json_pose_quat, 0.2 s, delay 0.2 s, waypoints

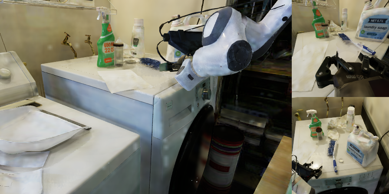R 538 36 45, 86 -41 -30, -43 -90 -1, 76. Camera 90 641 216, 64 -67 -37, -71 -70 4
{"arm": {"position": [0.538, 0.036, 0.045], "rotation": [0.128, 0.785, -0.182, 0.578], "gripper": 0.076}}

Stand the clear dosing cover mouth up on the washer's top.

{"arm": {"position": [0.532, 0.029, 0.026], "rotation": [0.135, 0.787, -0.186, 0.573], "gripper": 0.036}}
